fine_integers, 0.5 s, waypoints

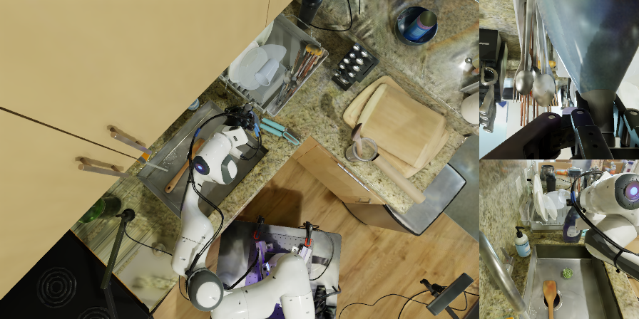R 653 243 412, 79 -37 -49, 43 90 0, 23. Camera 299 228 1504, 13 2 -99, 12 -99 -1
65311,24328,41205,4578,20463,-2681,2274

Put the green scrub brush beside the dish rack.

63213,25339,42529,4578,20453,-2672,5514
